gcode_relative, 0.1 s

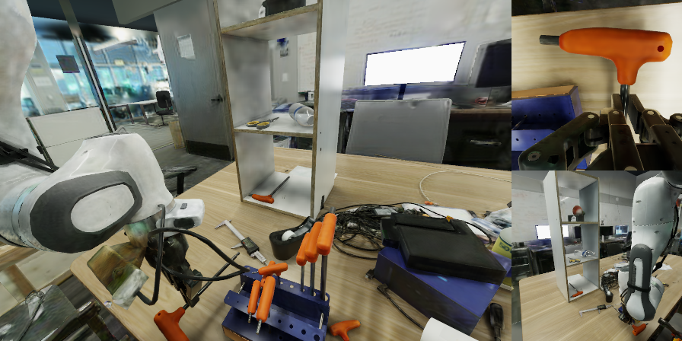R 336 14 76, 1 -18 -98, 5 98 -18, 9. Camera 204 -277 479, 73 53 -42, 55 -83 -8

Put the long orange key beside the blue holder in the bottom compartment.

G91 G1 X0.1 Y-0.6 Z0.0 A0.0 B0.0 C0.0 S0.0
